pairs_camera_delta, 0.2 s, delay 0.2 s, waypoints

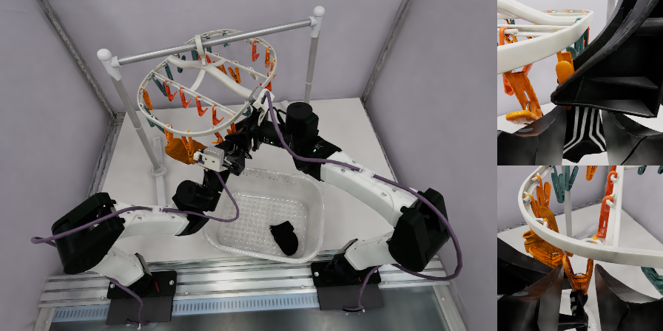R -42 -92 722, -92 -30 27, 40 -75 52, 30. L -34 -65 739, 37 -92 12, 90 32 -29, 36. Camera 881, -3 -56 -83

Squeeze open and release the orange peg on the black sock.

R: position x=+0 y=+0 z=+0 rotation rx=+0.1 ry=-0.4 rz=-0.3 grip=+1 | L: rotation rx=+0.3 ry=-0.2 rz=-0.1 grip=-36
